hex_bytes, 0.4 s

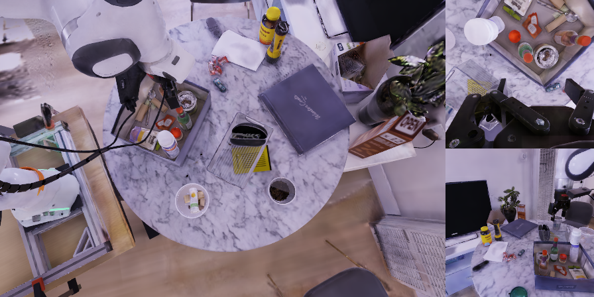R -142 631 315, 2 100 1, -26 0 97, 88. Camera 942, 0 98 22, 100 0 0

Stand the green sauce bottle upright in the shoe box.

8037F37EF8087FC803012
